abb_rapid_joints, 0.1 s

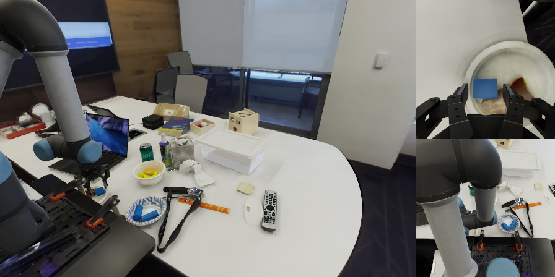R joints -167 -51 142 -177 -97 118, 311 175 40, -4 -13 -99, -96 27 0, 50. Camera -52 -639 641, 75 48 -45, 52 -85 -4
MoveAbsJ [-167.5,-51.2,142.4,-177.4,-97.0,118.4], vmax, fine, tool0;
g_MoveTo 50.1;

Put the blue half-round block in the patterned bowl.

MoveAbsJ [-167.5,-51.2,142.4,-177.3,-96.9,118.4], vmax, fine, tool0;
g_MoveTo 9.2;
